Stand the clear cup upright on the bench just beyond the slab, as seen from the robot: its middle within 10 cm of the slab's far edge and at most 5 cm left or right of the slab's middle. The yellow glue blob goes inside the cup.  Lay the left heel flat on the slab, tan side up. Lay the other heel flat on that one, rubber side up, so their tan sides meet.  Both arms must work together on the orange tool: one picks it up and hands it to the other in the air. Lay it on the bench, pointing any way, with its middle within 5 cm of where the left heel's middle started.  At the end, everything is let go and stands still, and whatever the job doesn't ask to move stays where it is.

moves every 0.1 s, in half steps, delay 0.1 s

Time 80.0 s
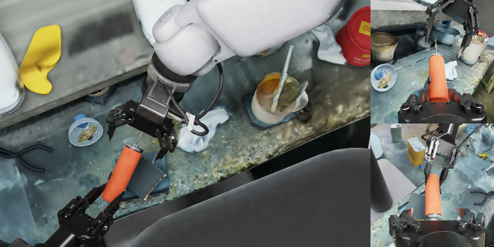C578 R473720281466584457410483539087e558588320 L466731266552551569585472456037e399640145

hold
hold
L497500503500498500490e504502495
L484504506501486498490e521510481
L468508508501472498490e546518459
L456514507502458496490e571524444
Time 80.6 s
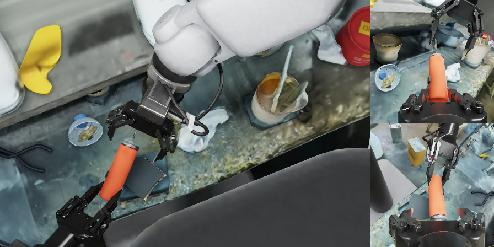C578 R473720280466584457409483539087e558588321 L463731267547550573588472462037e403641142

L445518502500448496490e594530434
L435524493496440494490e616532430
L430526485497434492490e634532434
L430528471497430492490e649528443
L434532456493428490490e659524456
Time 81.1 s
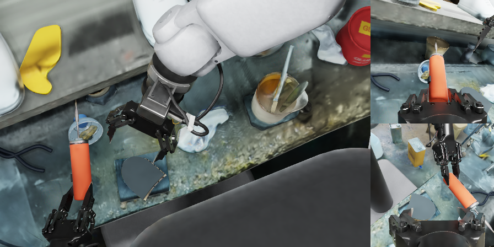C578 R473720280466584457409483539087e558588321 L446736267506549587594468511037e430648126

L441534446491428490490e661518470
L453530442492432488490e657514486
L466528439492438488490e646508501
L476524439491446490490e629504509
L488520449493454490490e605500515
